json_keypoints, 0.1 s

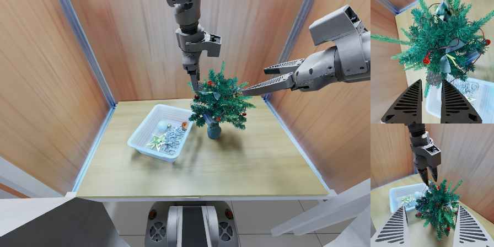R 291 -188 451, 63 52 -57, 71 -69 14, 119. L 475 -22 342, 31 -15 -94, -93 15 -33, 48. Base. Head 0 45. Camera -114 27 679, 71 0 -71, 0 -100 -1
{"right": {"points": [215.7, -250.3, 519.9, 242.3, -139.5, 441.0, 340.4, -235.8, 461.0]}, "left": {"points": [438.4, -4.1, 454.8, 443.3, -16.6, 330.7, 506.9, -27.1, 353.1]}, "base": [0.0, 0.0, 0.000], "head": [-0.001, 0.779]}

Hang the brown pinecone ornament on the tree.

{"right": {"points": [215.6, -250.3, 519.8, 242.2, -139.6, 440.7, 340.3, -235.8, 460.8]}, "left": {"points": [427.8, 3.1, 479.1, 431.9, -9.0, 354.8, 496.7, -20.4, 377.5]}, "base": [-0.2, 0.3, 0.000], "head": [0.000, 0.777]}
